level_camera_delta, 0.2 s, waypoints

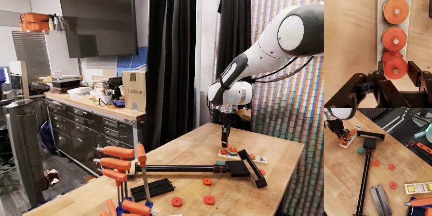R 302 412 864, 1 100 0, -40 0 -92, 35. Camera 475, -1 25 97, 100 2 0

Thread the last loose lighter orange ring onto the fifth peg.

R500512500500500500465
